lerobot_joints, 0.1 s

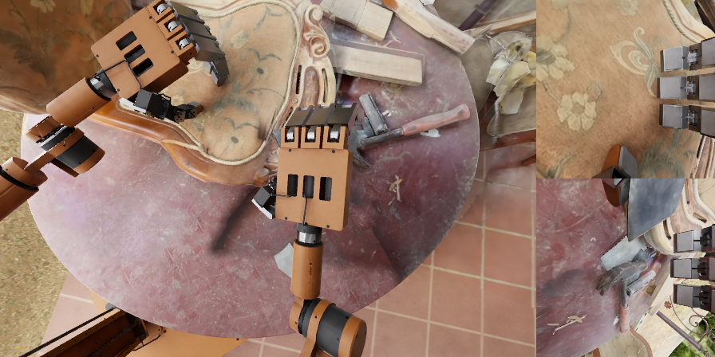R joints 146 -108 -126 -18 -20 -43 11, 596 140 77, 40 -3 -92, -92 -5 -40, 78, tips -132 -43 139, -182 -132 129, -158 -161 128, -133 -187 114. L joints -58 -97 -108 117 -136 -25 -41, 454 402 86, 9 -1 -100, 67 74 6, 60, tips -130 59 130, -154 125 129, -129 152 129, -104 177 117. Camera 433 63 565, 11 18 -98, 87 -50 1
{"right_j1.pos": 146.0, "right_j2.pos": -107.8, "right_j3.pos": -126.0, "right_j4.pos": -17.5, "right_j5.pos": -20.4, "right_j6.pos": -43.4, "right_j7.pos": 11.1, "right_grip.pos": 69, "right_thumb_x.pos": -132.4, "right_thumb_y.pos": -43.3, "right_thumb_z.pos": 139.1, "right_index_x.pos": -181.9, "right_index_y.pos": -132.3, "right_index_z.pos": 129.5, "right_middle_x.pos": -157.6, "right_middle_y.pos": -161.2, "right_middle_z.pos": 127.7, "right_ring_x.pos": -133.3, "right_ring_y.pos": -187.3, "right_ring_z.pos": 114.4, "left_j1.pos": -58.2, "left_j2.pos": -97.2, "left_j3.pos": -108.2, "left_j4.pos": 116.7, "left_j5.pos": -136.0, "left_j6.pos": -24.7, "left_j7.pos": -40.8, "left_grip.pos": 50, "left_thumb_x.pos": -130.3, "left_thumb_y.pos": 58.7, "left_thumb_z.pos": 130.1, "left_index_x.pos": -154.1, "left_index_y.pos": 125.4, "left_index_z.pos": 128.9, "left_middle_x.pos": -128.9, "left_middle_y.pos": 152.3, "left_middle_z.pos": 128.6, "left_ring_x.pos": -103.7, "left_ring_y.pos": 176.8, "left_ring_z.pos": 117.0}

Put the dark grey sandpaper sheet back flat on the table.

{"right_j1.pos": 146.3, "right_j2.pos": -107.5, "right_j3.pos": -129.0, "right_j4.pos": -17.8, "right_j5.pos": -16.9, "right_j6.pos": -42.6, "right_j7.pos": 10.5, "right_grip.pos": 68, "right_thumb_x.pos": -132.5, "right_thumb_y.pos": -44.0, "right_thumb_z.pos": 138.5, "right_index_x.pos": -182.2, "right_index_y.pos": -132.5, "right_index_z.pos": 129.4, "right_middle_x.pos": -157.3, "right_middle_y.pos": -161.1, "right_middle_z.pos": 127.8, "right_ring_x.pos": -133.6, "right_ring_y.pos": -187.6, "right_ring_z.pos": 114.3, "left_j1.pos": -58.1, "left_j2.pos": -97.3, "left_j3.pos": -108.0, "left_j4.pos": 117.0, "left_j5.pos": -135.4, "left_j6.pos": -23.7, "left_j7.pos": -40.9, "left_grip.pos": 49, "left_thumb_x.pos": -130.6, "left_thumb_y.pos": 58.6, "left_thumb_z.pos": 130.2, "left_index_x.pos": -153.9, "left_index_y.pos": 125.3, "left_index_z.pos": 129.1, "left_middle_x.pos": -128.1, "left_middle_y.pos": 151.5, "left_middle_z.pos": 128.7, "left_ring_x.pos": -103.3, "left_ring_y.pos": 176.4, "left_ring_z.pos": 117.1}
